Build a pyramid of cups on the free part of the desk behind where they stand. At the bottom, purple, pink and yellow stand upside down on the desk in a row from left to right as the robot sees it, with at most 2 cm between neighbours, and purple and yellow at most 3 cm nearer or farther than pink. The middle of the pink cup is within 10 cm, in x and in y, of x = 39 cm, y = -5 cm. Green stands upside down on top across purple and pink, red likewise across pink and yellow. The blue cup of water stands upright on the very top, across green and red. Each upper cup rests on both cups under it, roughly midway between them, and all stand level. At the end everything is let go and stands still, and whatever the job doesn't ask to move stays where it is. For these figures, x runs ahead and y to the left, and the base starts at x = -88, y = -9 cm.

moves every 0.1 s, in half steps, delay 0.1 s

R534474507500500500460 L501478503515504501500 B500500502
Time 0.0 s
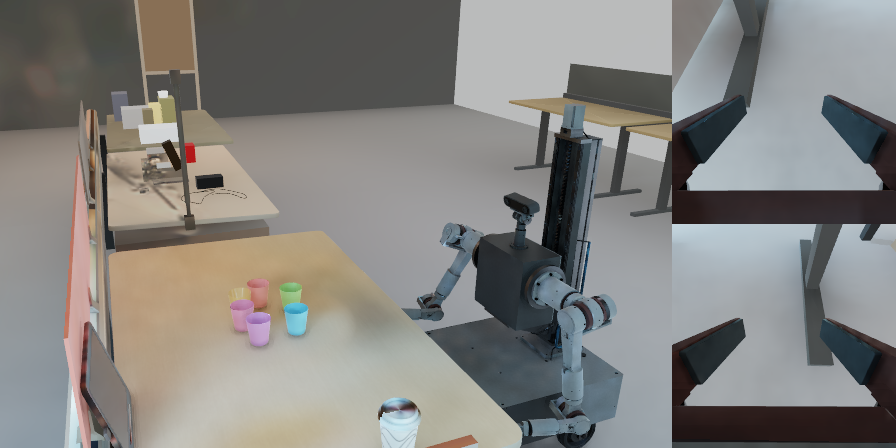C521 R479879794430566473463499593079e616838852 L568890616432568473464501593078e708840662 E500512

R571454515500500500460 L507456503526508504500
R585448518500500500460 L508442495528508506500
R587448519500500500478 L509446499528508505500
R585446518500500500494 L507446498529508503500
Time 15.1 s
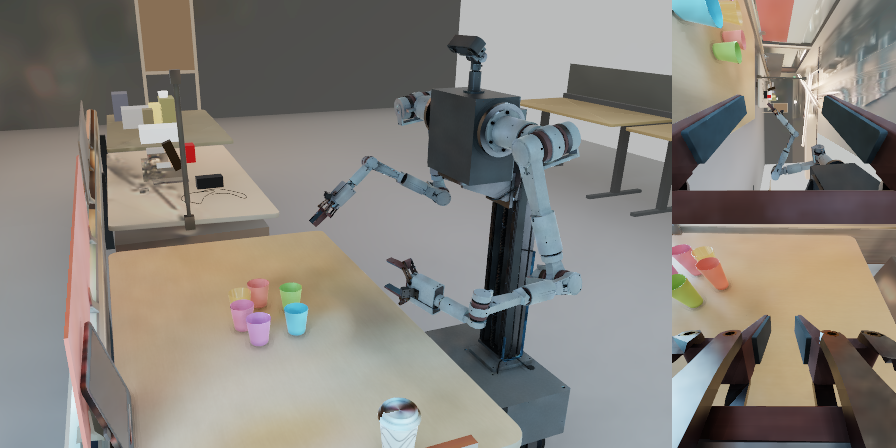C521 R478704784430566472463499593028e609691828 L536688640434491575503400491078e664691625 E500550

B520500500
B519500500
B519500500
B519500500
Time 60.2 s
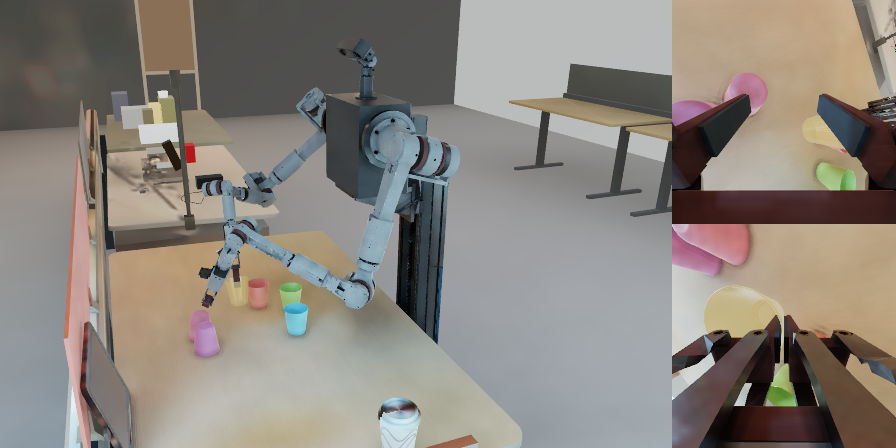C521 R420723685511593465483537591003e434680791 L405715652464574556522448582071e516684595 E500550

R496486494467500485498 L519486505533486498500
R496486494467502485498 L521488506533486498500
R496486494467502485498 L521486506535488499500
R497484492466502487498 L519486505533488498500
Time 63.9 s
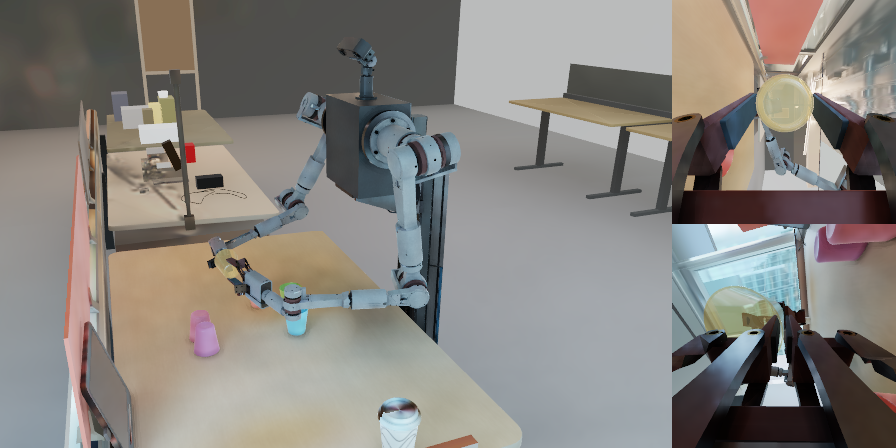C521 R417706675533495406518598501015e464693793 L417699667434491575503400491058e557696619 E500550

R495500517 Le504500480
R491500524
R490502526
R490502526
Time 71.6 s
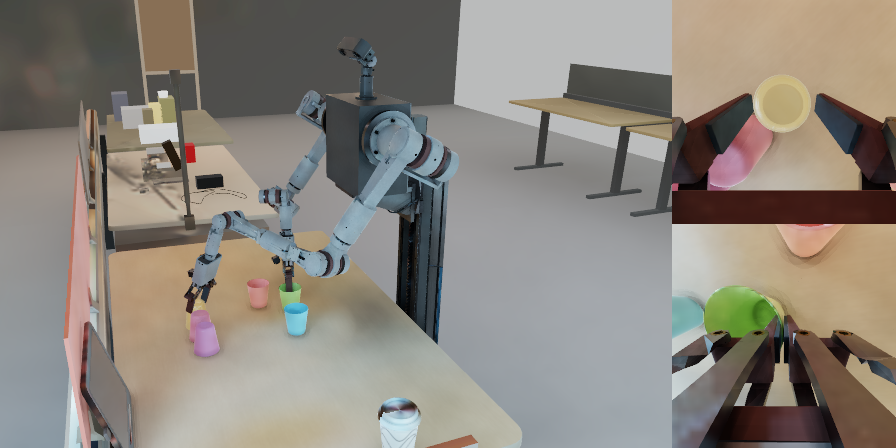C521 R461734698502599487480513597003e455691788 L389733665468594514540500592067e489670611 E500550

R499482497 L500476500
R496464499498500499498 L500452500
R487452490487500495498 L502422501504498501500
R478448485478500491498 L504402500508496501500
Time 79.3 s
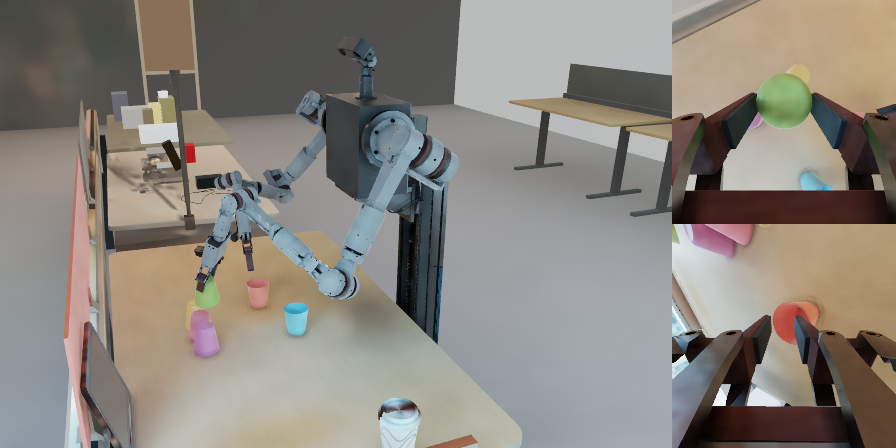C521 R429716702517585450486553584027e447683815 L404700641467588533531477592057e499666575 E500550

R507508505514500508500 L492502493485506500490
R506508507515500506500 L492502493485506500490
R504506506515500506500 L492502493487506501490
R505506504512498507500 L492502493488504502490e488500519
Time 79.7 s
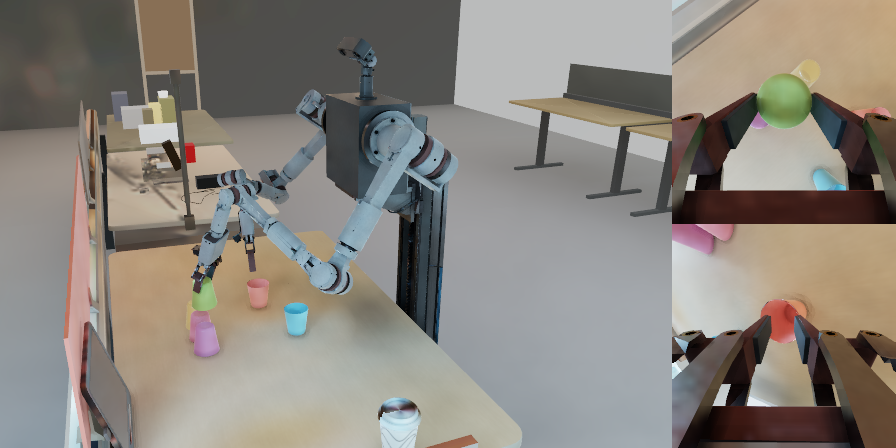C521 R430718704513591461484541590027e444683810 L402701640468592524535488593057e494663577 E500550

R506504502510498506500 L494504493489504500490e491504522
R505504504509500504500 L496502500492504499490
R503504503509500504500 L496504499494502500490
R503504503507500503500 L496504499496502500490
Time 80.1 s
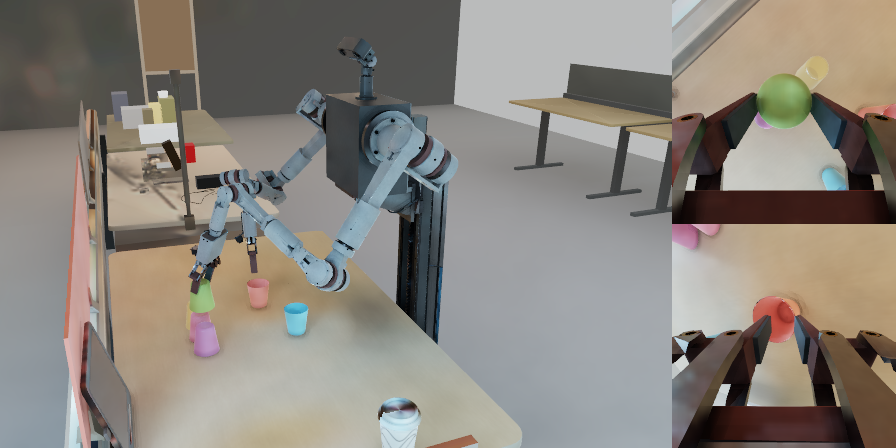C521 R431719705510594468482533593027e441682806 L401702638469593518537495593057e492663580 E500550

R504502501507500503500 L497506497496502500490e500508517
R503504503507500503500 L497506497496502500490e502512522
R502504501507500505500 L499506502
R503504503507500505500 L499506502497502501490
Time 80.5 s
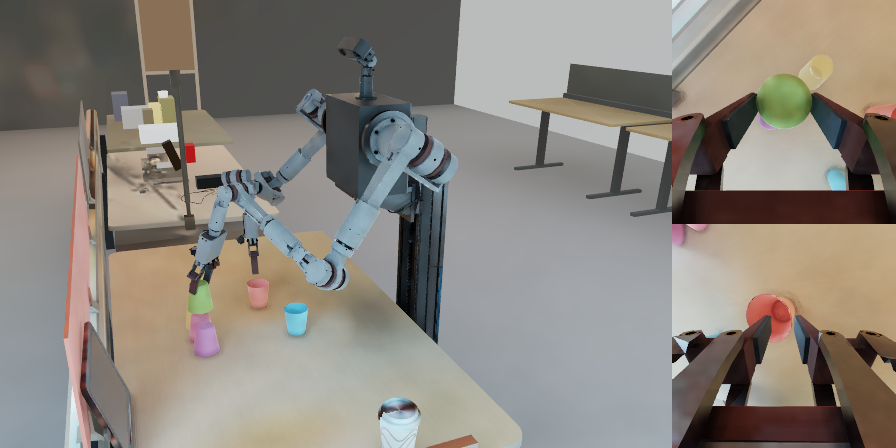C521 R432720706507596474482527595027e440682803 L400702638468594515539498592057e492663582 E500550

R504504501507498503500 L500506500
R503504503507500503500 L500508500
R503502503507500503500 L498508499e504512517
R503504503507500503500 L500508500e505512519
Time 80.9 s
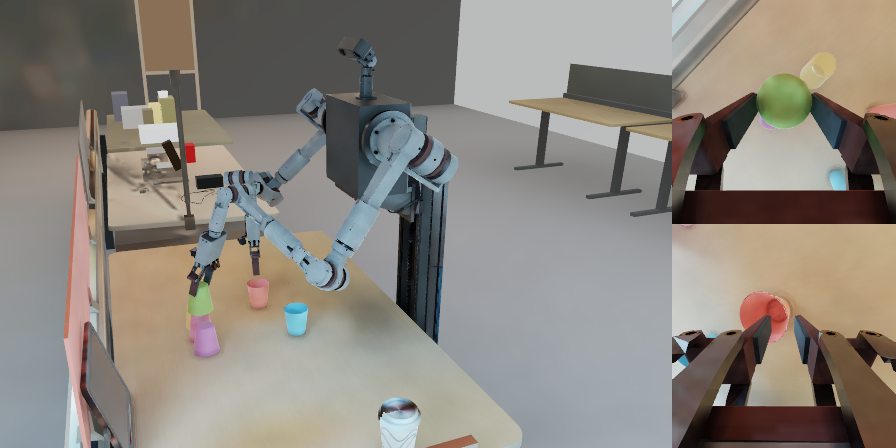C521 R433721707505598479481522596027e439682801 L400703637468594514539500592057e492664582 E500550

R504504501507500503500 L501508503
R504502501507500503500 L500504500
R502502501507500503500
hold
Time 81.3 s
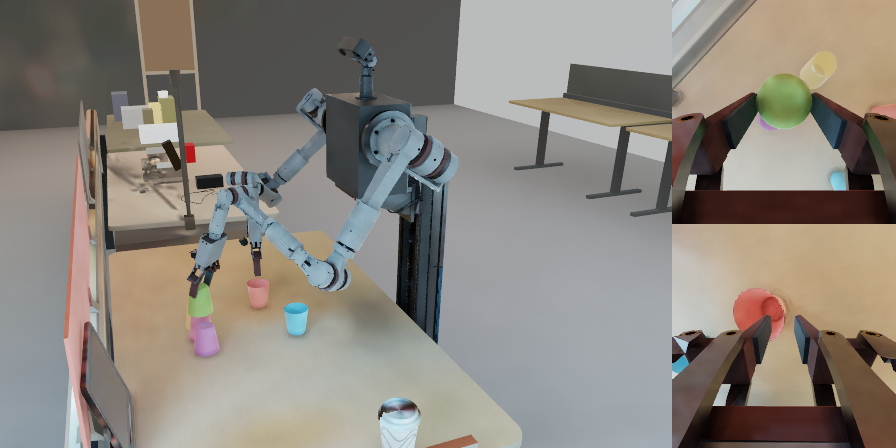C521 R434722708503599485480515597027e438682797 L400705638468594514540500592057e493666585 E500550

hold
hold
hold
R500510500
R499520497
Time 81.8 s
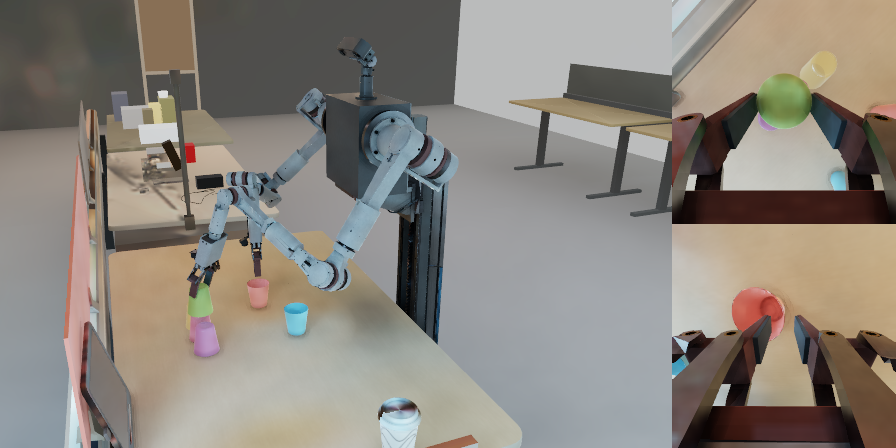C521 R434723708502599486480514597027e437682796 L400705638468594514540500592057e493666585 E500550

R499522497 L503508499
R500522496 L504518500
R500524496 L504520500e510514513
R501524498 L503518499e509514514
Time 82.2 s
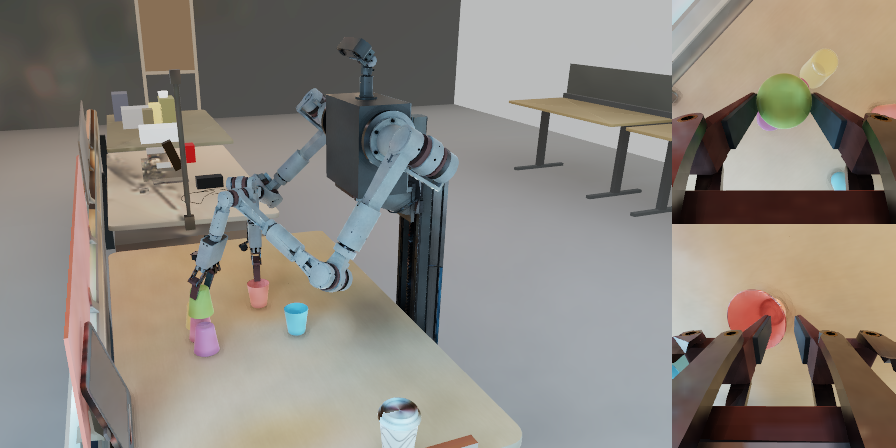C521 R433727707502599486481514597027e439682797 L400707637468594514540500592057e494667585 E500550

R501524498 L502516501
R499524497 L502516501
R499522497 L500508500498500499517
R501520498 L500500500498500499517
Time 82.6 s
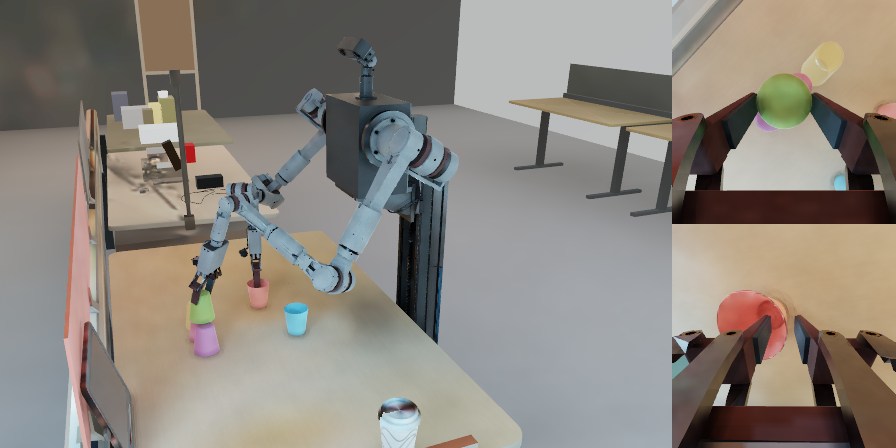C521 R433732706502599486481514597027e440683797 L401710637469594514540500592057e496669586 E500550

R501512498500498500473 L500498500500500500515
R500504500500498500473 L500500500500500500505
R500500500500500500484 L500490500e498502510
L499478502e496500511
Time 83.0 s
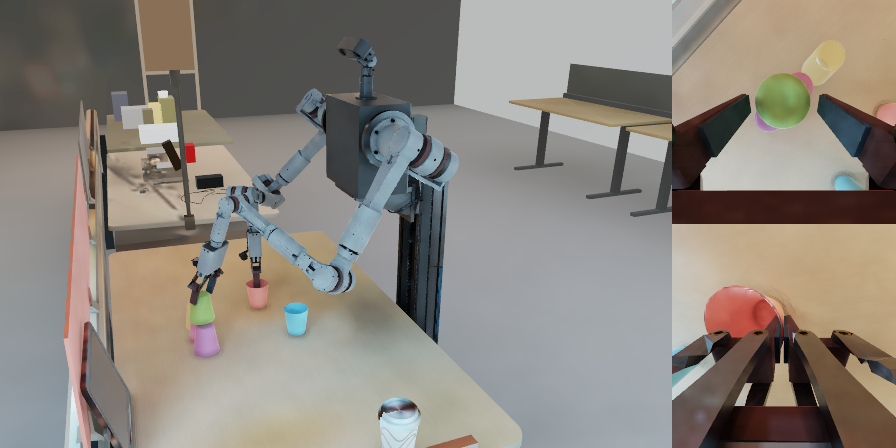C521 R433734706502599486480514597003e441684798 L401711637469594513540500592071e495669587 E500550

L499472502
L499472502
R500476500498500499498 L507468503511496500500
R501452498 L517464507522492500500
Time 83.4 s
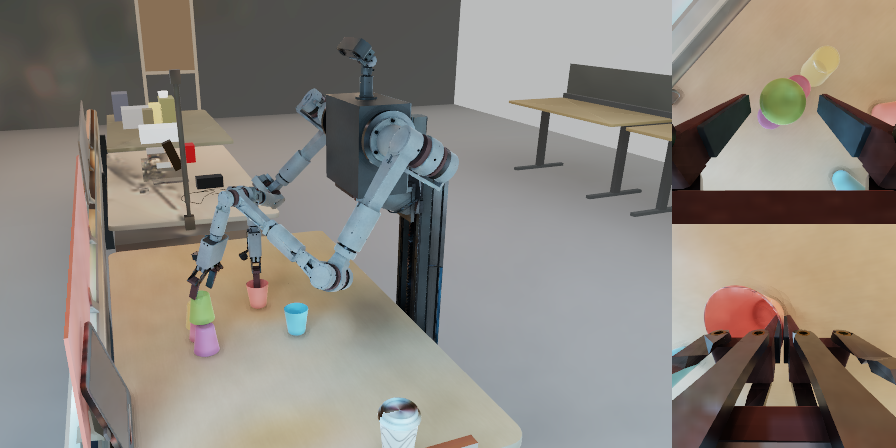C521 R433734706502599486480514597003e441684798 L401707637469594513540501592071e494668588 E500550

R500458489490500498498 L519476505526490499500
R498472482483500495498 L524492505528490500500
R500478483481500493498 L526502504530490499500
R500480483482500491498 L528504506530488499500
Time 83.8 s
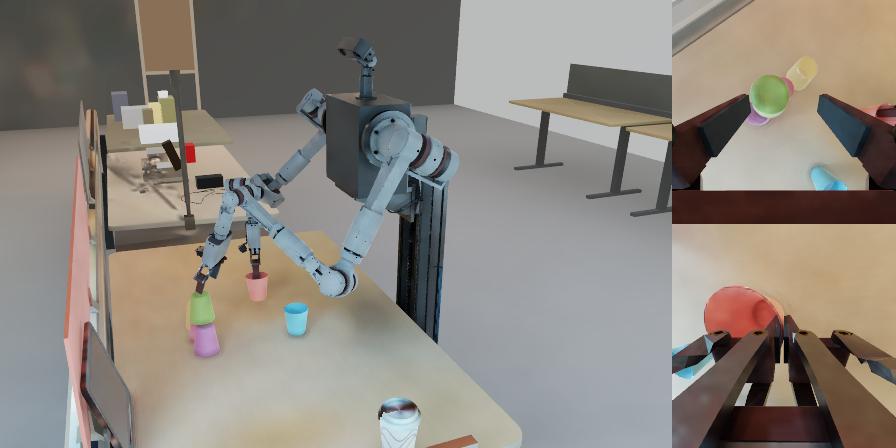C521 R433726703505597478480523595003e440683800 L406701640468590530534481592071e501673587 E500550

R502486479480500490498 L526504506529488498500
R502490477476502491498 L526504506529490498500
R502490477474502490498 L526504506529490498500
R502490479474500490498 L528504505529490498500
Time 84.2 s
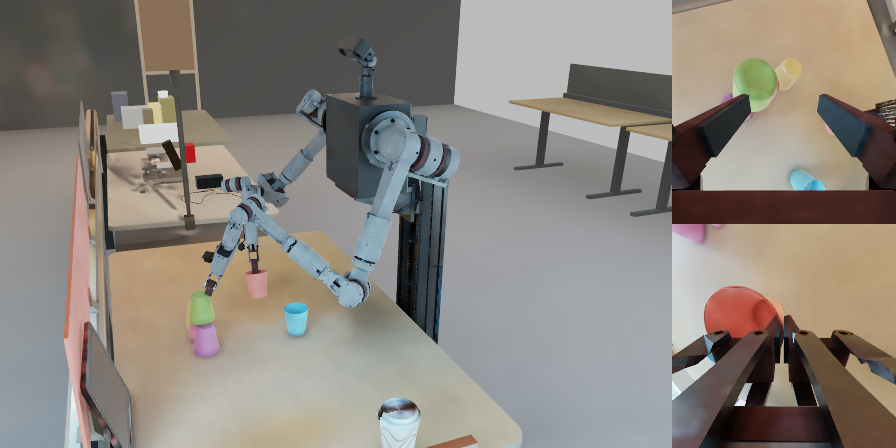C521 R434723698512591461482541590003e445684806 L411701641465581547527461588071e512680587 E500550

R502490477474500490498 L528502506529488498500
R502492477475502488498 L526504506529488498500
R502492477477500489498 L526504506528490500500
R505492476477500489498 L528504505530490499500
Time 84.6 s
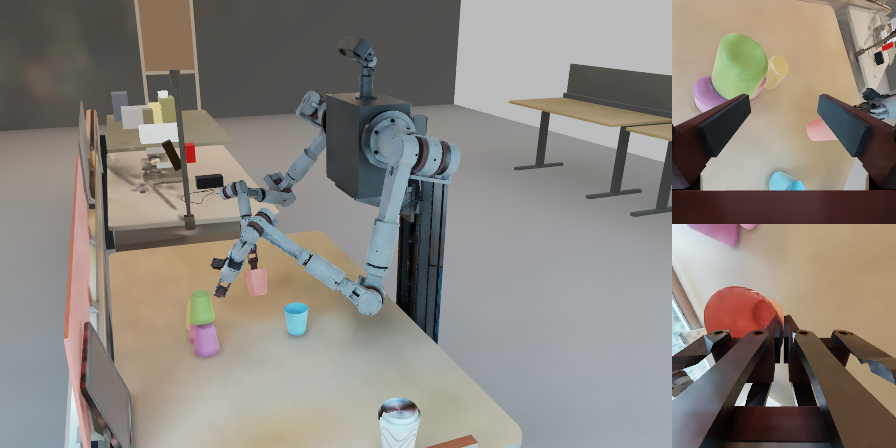C521 R434720692519581444486559580003e451686812 L416702643461570560519442579071e524686590 E500550

R505492476475502488498 L528504505530490499500
R502492477474500490498 L525506503527490498500
R502492477474500490498 L526504506529488498500
R503490475475502488498 L526502506529488498500
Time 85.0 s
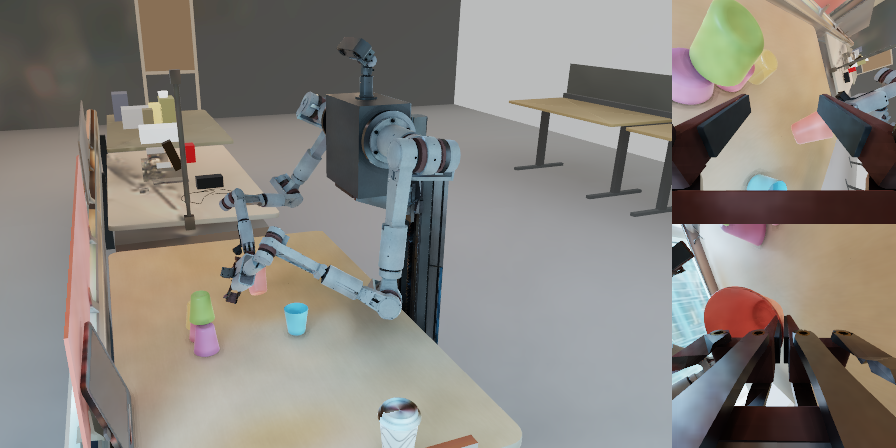C521 R435718686525566429491574566003e458688815 L421702644457555571513426566071e537691594 E500550

R503490475475502488498 L528504506529490498500
R503492475477500489498 L526504506528490500500
R503492475477500489498 L526506506529490498500
R503490475476500491498 L526504506529490498500
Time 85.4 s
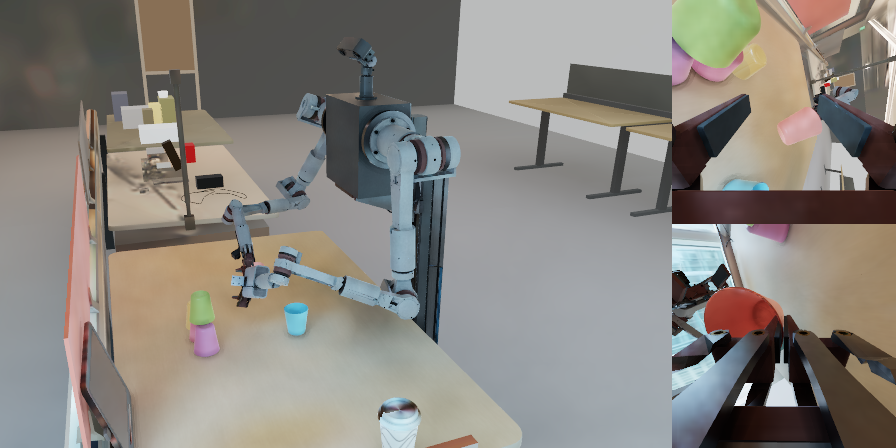C521 R435716681529549418497586551003e465690815 L427702646451539578509413549071e548694600 E500550

R504492478478500489498 L524502505526490499500
R504492480480500490498 L522504504524492499500
R503492482481500493498 L518504503520492497500
R502492484483500493498 L517502505518492498500e528502537
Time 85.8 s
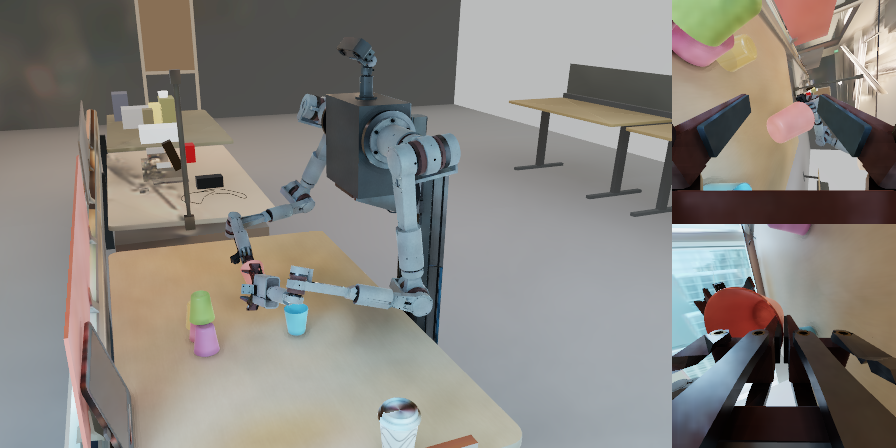C521 R436714677532535412502592538003e469692811 L431702647447525581506406534071e557695606 E500550

R502494484486500492498 L517502505517494500500
R501494486486500492498 L514502503518494498500
R501494487487502495498 L512502503516494498500
R501494487489502496498 L512500503513496501500
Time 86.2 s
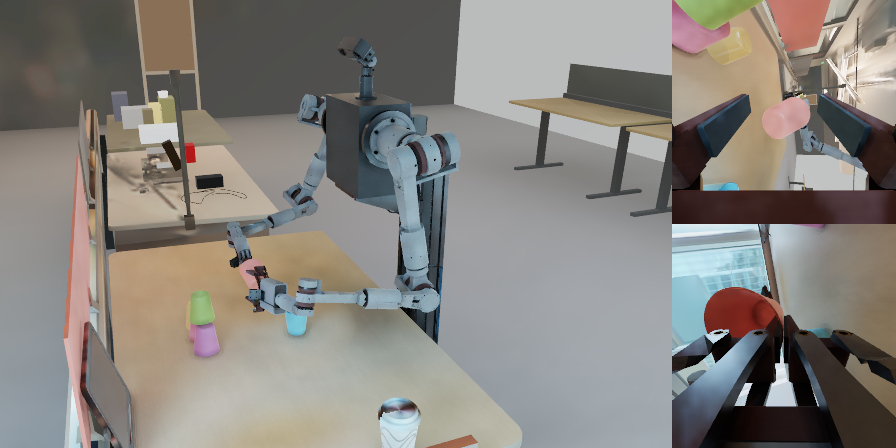C521 R436713673533522408507596525003e473694806 L435703648443514581504402520071e563696613 E500550

R503494488489500496498 L512500503513496501500
R500494489489500496498 L510502502511496498500
R501496492491500494498 L508502501509496499500
R501496492493500495498 L508500501509496499500
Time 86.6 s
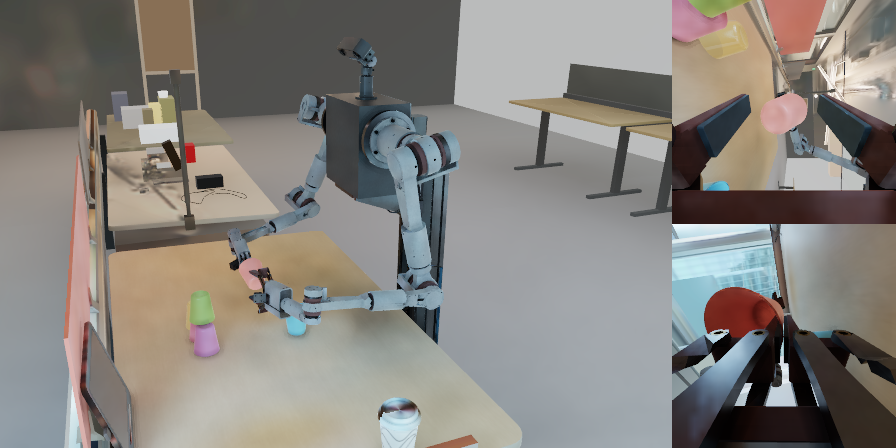C521 R436712671533513407511598518003e475694803 L437703649440507580503401511071e566696617 E500550

R501498492493500497498 L507500503509496499500
R501498492493500497498 L507500503508498501500
R500496494494500498498 L506500500508498501500
R500494494494500498498 L506502500507496498500
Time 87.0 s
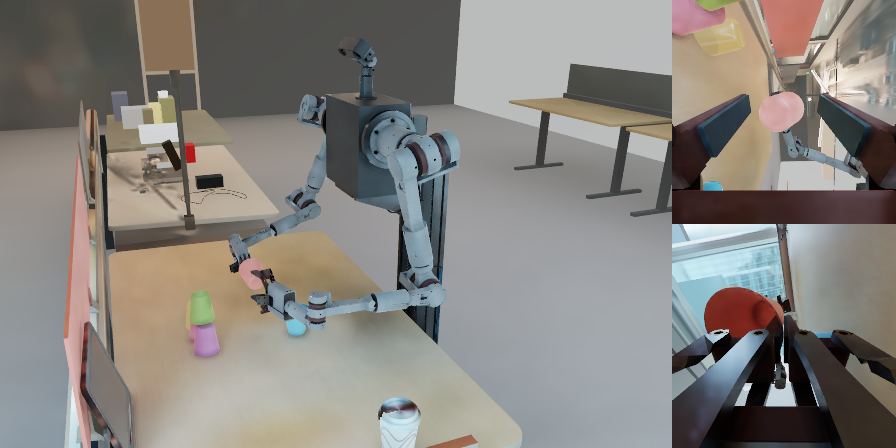C521 R436712670534508406513598513003e476695800 L438702649438502579504400505071e568695619 E500550

R500496494493500497498 L506502502507496498500
R501496492493500497498 L507500503509498499500
R500496494494500498498 L506500500506498500500e512498496
R500496494494500498498 L506500500506498500500e514498497
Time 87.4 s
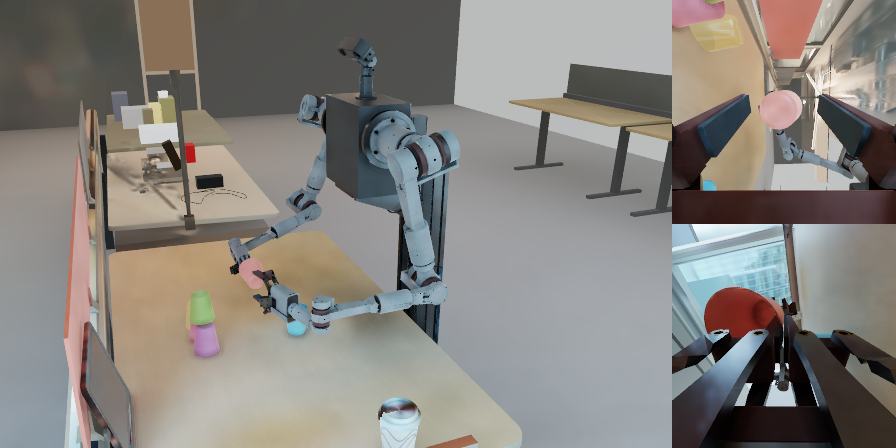C521 R437711669534503406515599508003e476695798 L439703649437498577503400500071e570695622 E500550

R500498494494500498498 L507502503506498500500
R500498494 L504500500504498500500
R498496495494500498498 L504500500507498498500
R500494494493500497498 L506500502509498499500
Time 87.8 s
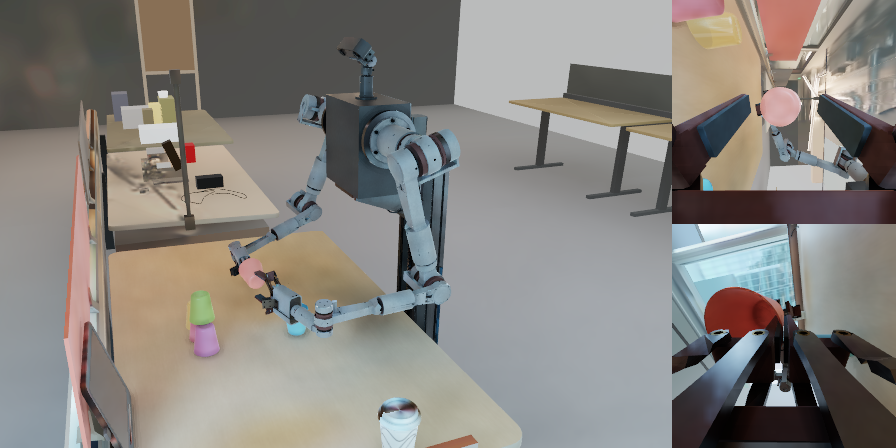C521 R437711667534498406516599504003e477695796 L440703649435494576503400495071e572695622 E500550

R500498496 L504502501
Le507498492
Le507498492
hold
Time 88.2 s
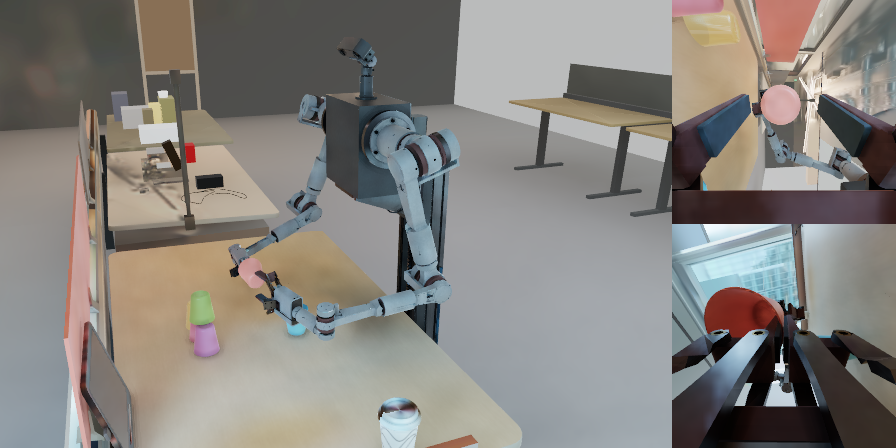C521 R437710667534496406518598502003e477695794 L441703649435491575503400491071e572695623 E500550

hold
hold
L496498509
L495498519
L493500523
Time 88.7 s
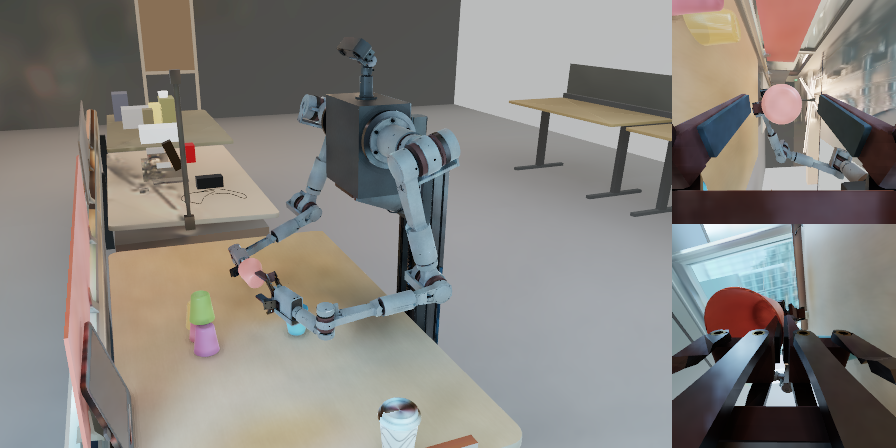C521 R437710667534496406518598502003e477695794 L441703650435492575503400491071e572695623 E500550

L491500522
L491498522
L491498524e506500496
L493500523e508500490
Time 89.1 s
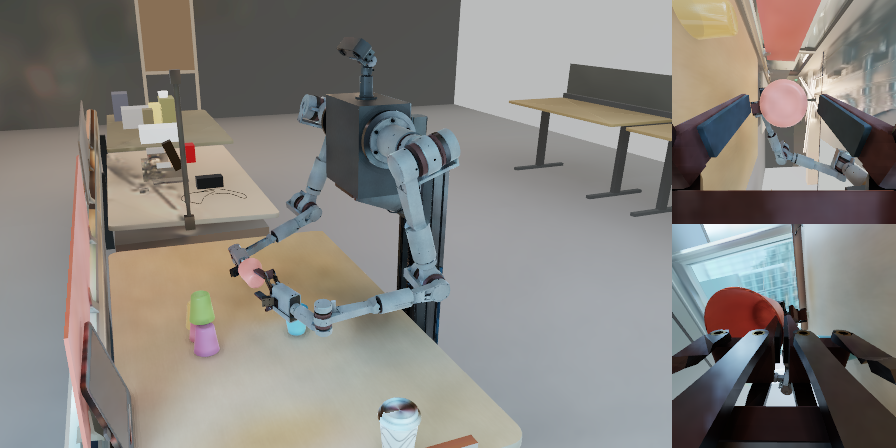C521 R437710667534496406518598502003e477695794 L439703655435492575503400491071e572694626 E500550

L496502522500500500500
L496500511500498500460
L499498504500500500460
L499498502500500500460e507500481
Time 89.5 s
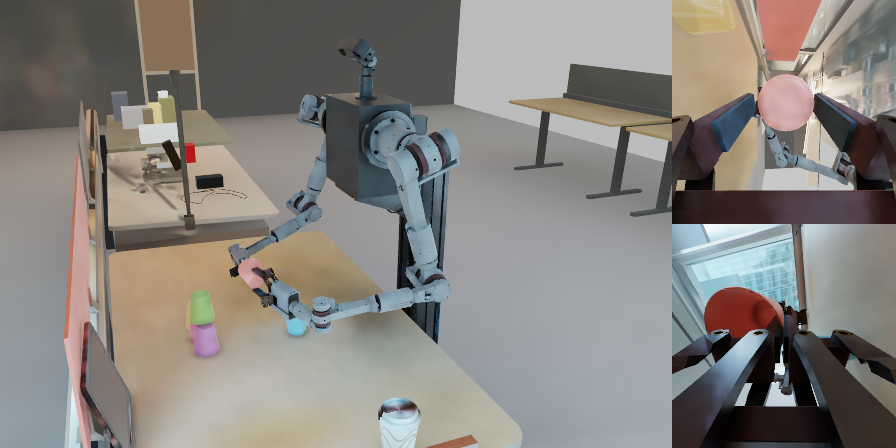C521 R437710667534496406518598502003e477695794 L438703658434492575503400491060e572694625 E500550

L500500500500500500460e508500480
R500498500500500500526 L504500501499500502460
R500498500500500500526 L500500500499500502460
R500500500500500500520
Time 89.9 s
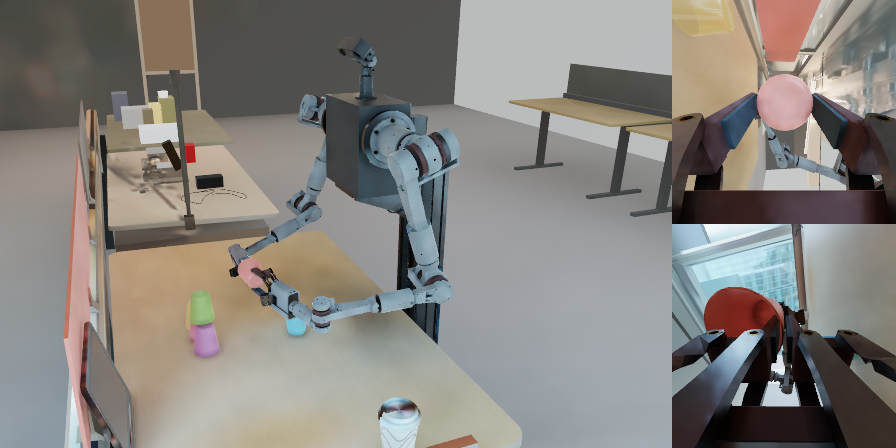C521 R436710667534496406518598502015e477695794 L437703659434492575504400492057e573695624 E500550

hold
R496500511
R493500523 Le506500485
R492502527 Le505500483
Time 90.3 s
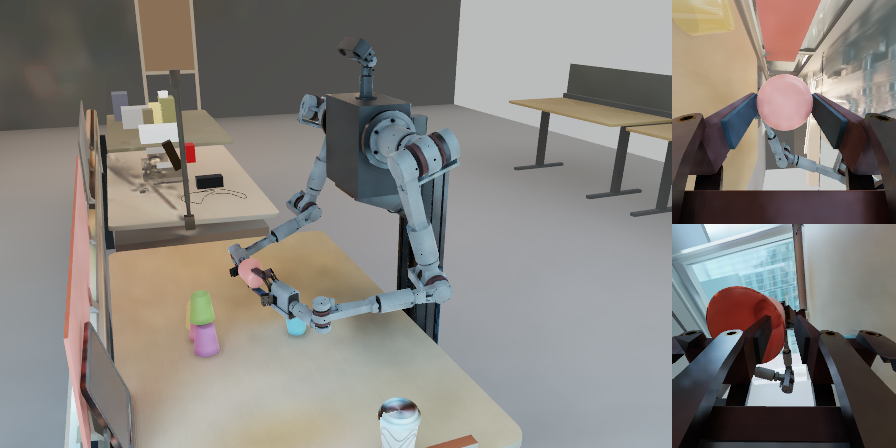C521 R436710668534495406518598501027e477695795 L438703659434491575503400491057e573695623 E500550

R490502526
R490502526 L491498501489504500490
R490502526 L481498499479506498490
R493504523500498504540 L477496499474508501490
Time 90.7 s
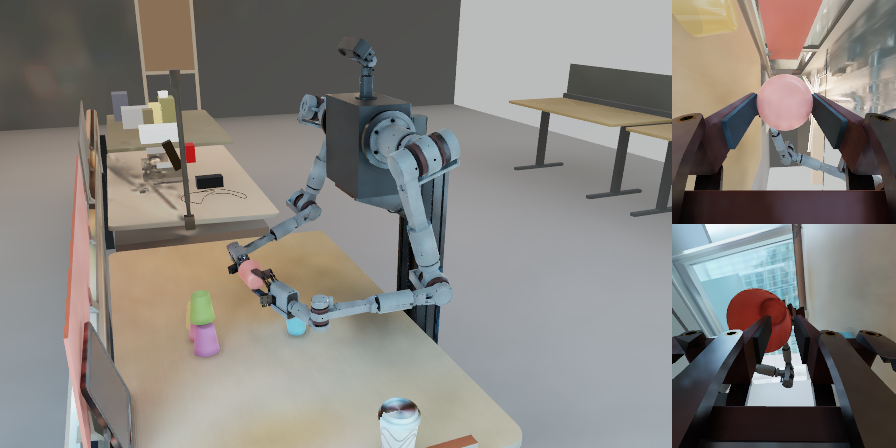C521 R434710673534495406518598501027e476695798 L437704659436496576503400497057e572695620 E500550

R498506521500498511540 L474496501471510502490
R508508507501498520539 L472494500471512502490
R519512497502496529520 L472492500471512502490
R523512492501494530509 L472494500471510502490
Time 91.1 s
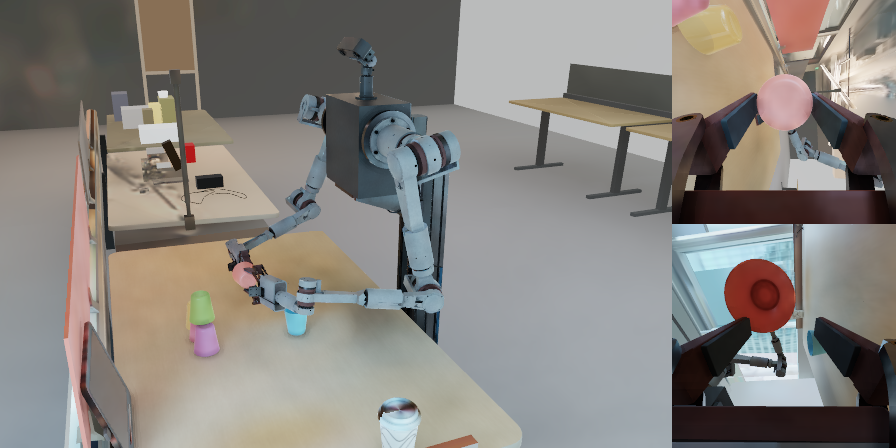C521 R435711676536499407506600502072e475695800 L431704659441512580503402518057e564696611 E500550

R524512492501494530500 L474494501471510502490
R522512494502494529500 L474494501471510502490
R522512494501494530500 L472492500471512502490
R523512492501494530500 L471492502471512502490
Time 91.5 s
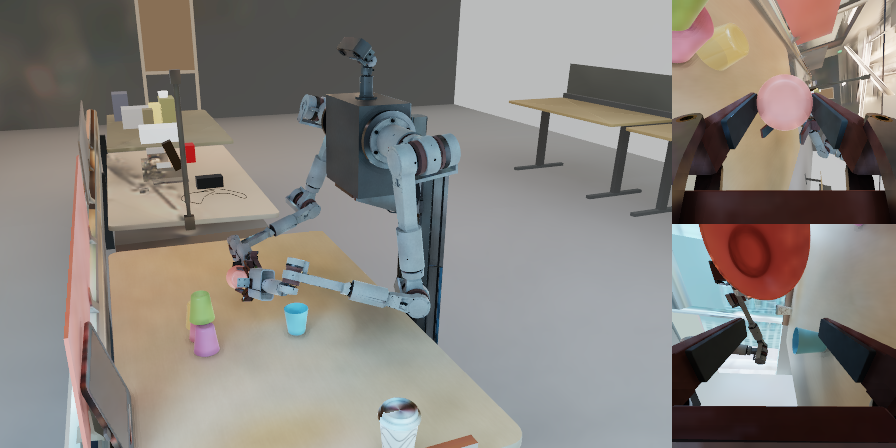C521 R440714674539509408483599502076e475695802 L425703658447530579506408538057e554695603 E500550

R524514492503494531500 L472492500471510502490
R524514492503496531500 L474492501471510502490
R524512492501494530500 L472494500471512502490
R524512492501494530500 L471494502473512502490
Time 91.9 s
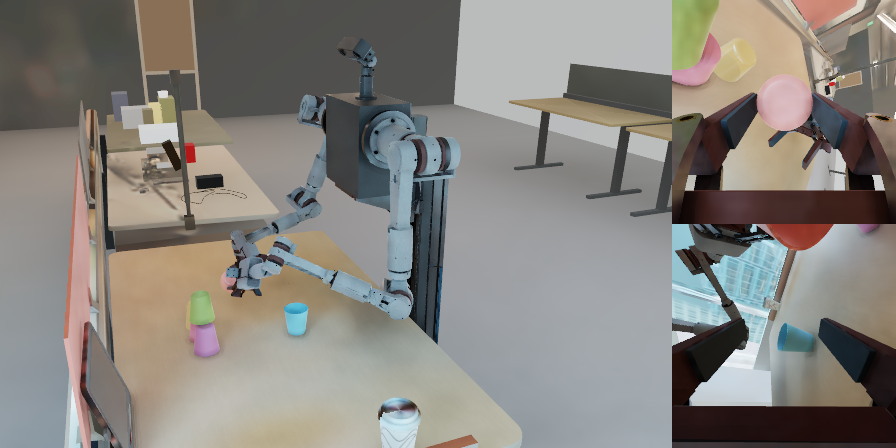C521 R444717673539518410463593503076e476695803 L420703658452545576509417555057e542693597 E500550

R523512492501494530500 L471494502471510502490
R524512492501494530500 L473494502471512502490
R523512492501494530500 L471492502471512504490
R524512492502494529500 L472494500471510502490
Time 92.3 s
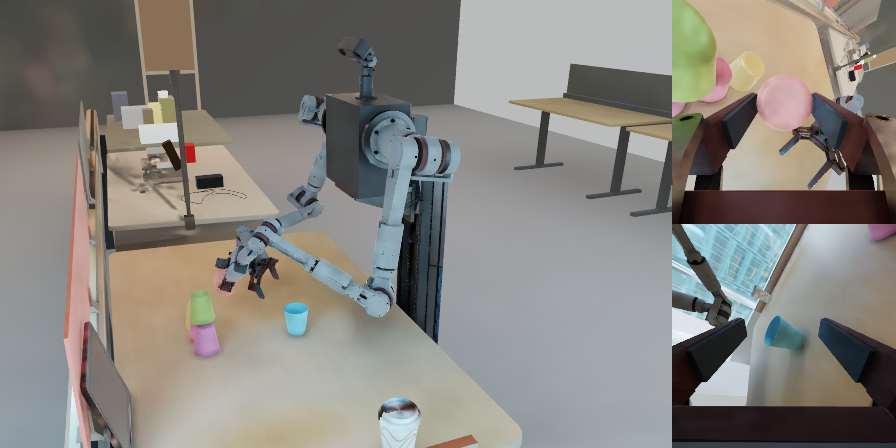C521 R448720671538528412442582501076e478695805 L415703657458560568515431571057e528689593 E500550

R524512492501494530500 L473494502471512502490
R524512492501494530500 L472494500471512502490
R525512491503496531500 L472496500471512502490
R523512492502496529500 L474496501474510501490
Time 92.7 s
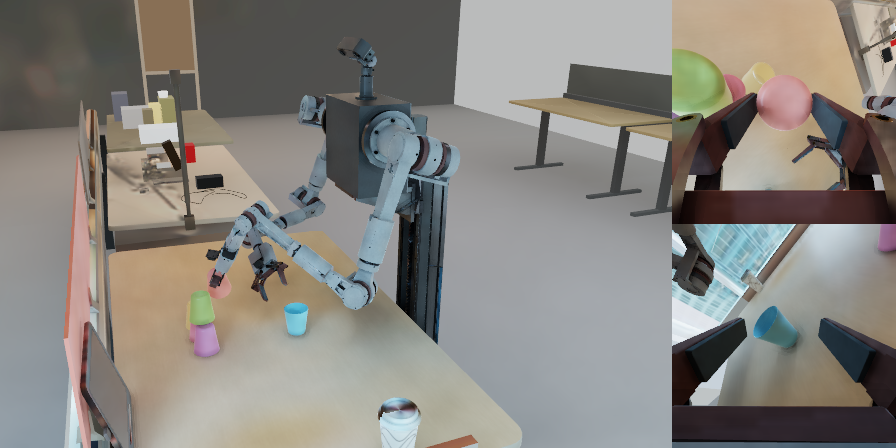C521 R454723669533539414423564499076e480694807 L408702657463575554522450584057e513682591 E500550

R524512492502494529500 L474496501474510501490
R522512494501494526500 L476496501476510501490
R520510493501494526500 L478496502478510502490
R517508494502496522500 L482496502480508503490
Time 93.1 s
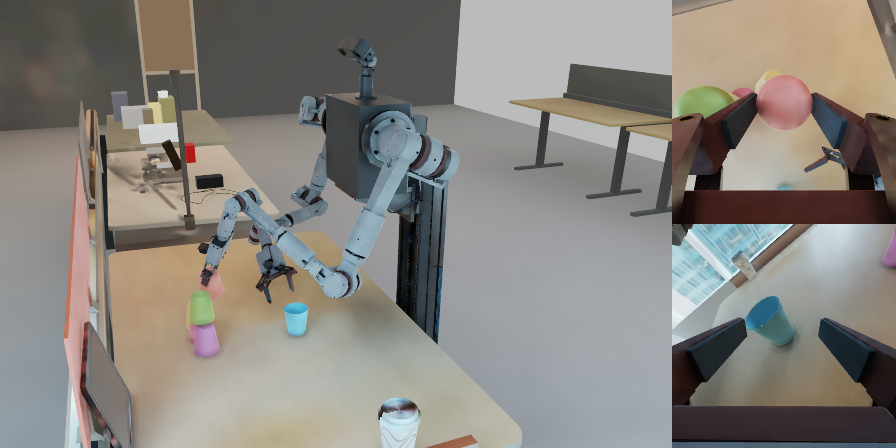C521 R458725667528545415412548497076e482694809 L404702656466584543527465590057e502676591 E500550

R517506494501496520500 L483498500480508501490
R517508496500496517500 L485500500483508500490
R514508497500496517500 L485498500485506500490
R512506496502498516500 L487500501485506500490
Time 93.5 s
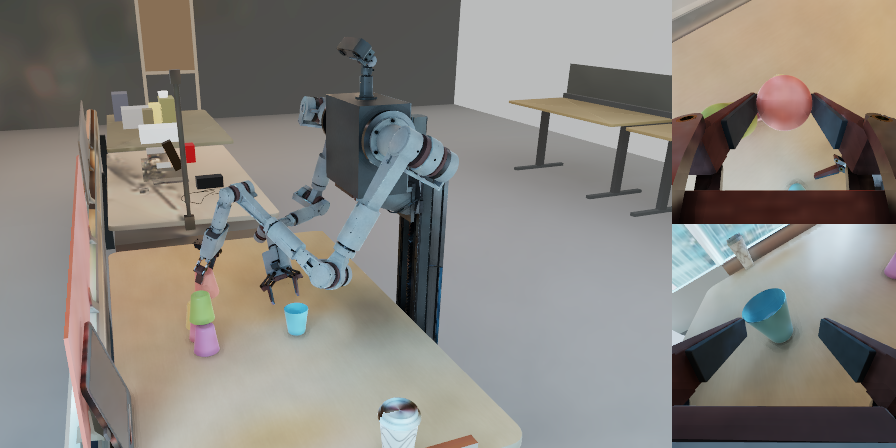C521 R461728666522550416406533494076e485694810 L399701656468589531531479593057e493669593 E500550

R512504496501498513500 L487500501487506501490
R512504496499498513500 L489500500489506500490
R510506497499498513500 L492500499489506500490
R508504497500498511500 L492502499489504500490
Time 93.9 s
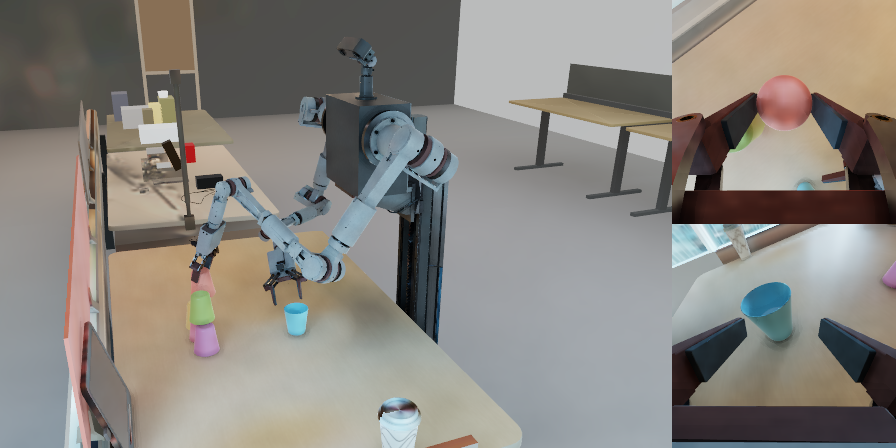C521 R463729665518553417403522493076e486694811 L397701656468592524535488593057e488665595 E500550

R508504497501498509500 L491502501491504501490
R507502498501498509500 L493502502493504502490
R507502498501498509500 L494504500491504501490
R507502498502498507500 L496506499494504500490
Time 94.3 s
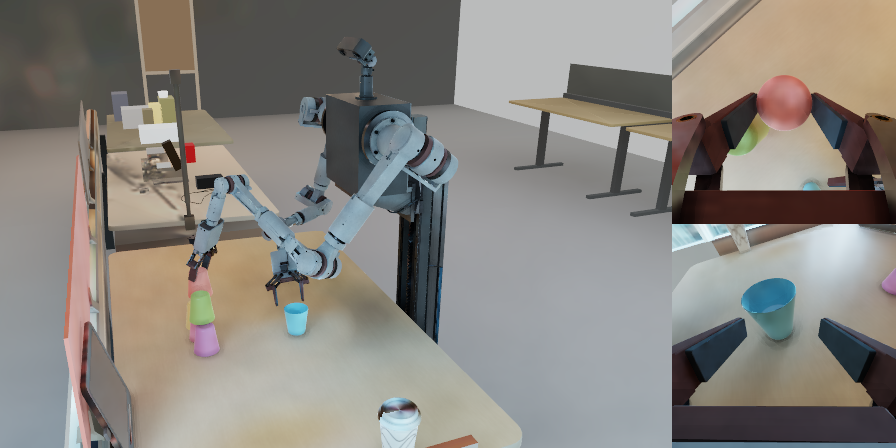C521 R464730665515554418402516492076e487694811 L395700656468593519537494593057e486663596 E500550

R507504498502498507500 L496506500496504500490e497500512
R505504498499498508500 L496508499496502500490e499502513
R507502498499498508500 L497508501496502500490
R507504498502498507500 L500510500
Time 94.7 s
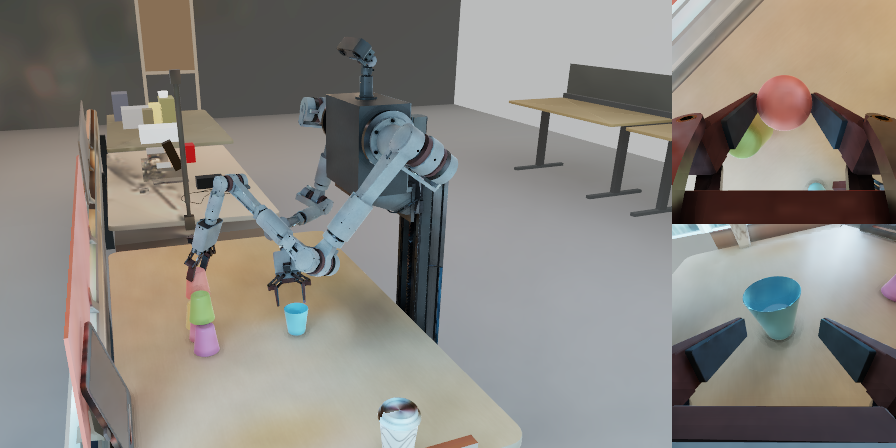C521 R465731664513556418401509491076e488694811 L394701656468594515538499592057e484662598 E500550

R508502497502498507500 L499510502
R507502498502500507500 L498510499
R507504498499500508500 L501510498
R507502498500498506500 L501512498
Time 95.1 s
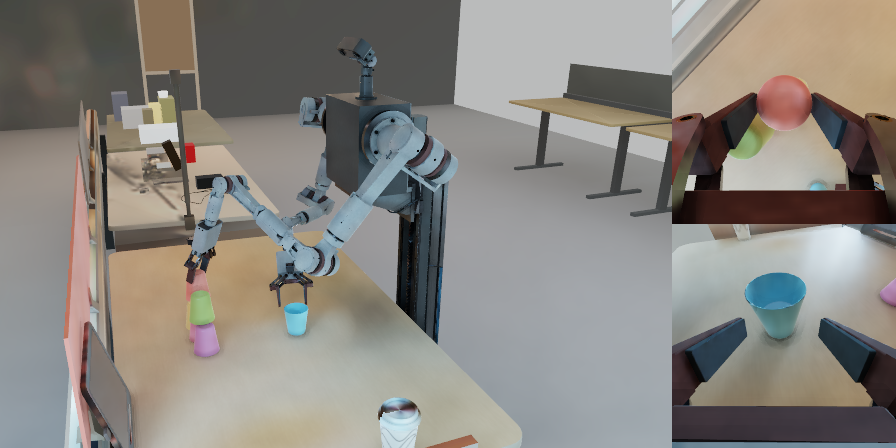C521 R467731664510557418401503490076e489694811 L394702655469594513538500592057e484662599 E500550

R507504498502498507500 L500512500
L502508501e503504508
L502504501e502504507
L502504501
